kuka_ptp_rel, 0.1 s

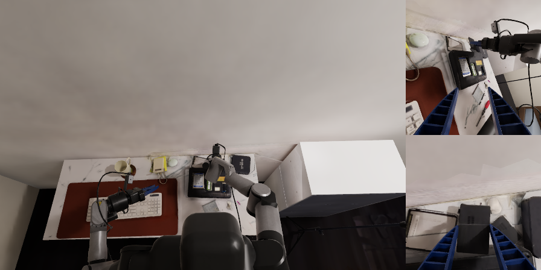R joints -61 -21 65 -58 -31 58 -23, 534 -89 61, 50 -6 -86, -10 -99 1, 49. L joints 7 41 15 -94 -71 -73 -63, 342 245 214, 44 -81 -38, -31 -53 79, 46. Camera 53 -17 1366, 46 0 -89, -3 -100 -2

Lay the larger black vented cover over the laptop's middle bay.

R: PTP_REL {A1 -0.52, A2 -1.37, A3 1.21, A4 -3.16, A5 -0.45, A6 1.59, A7 1.65}
R: GRIP(34.2)
L: GRIP(45.0)
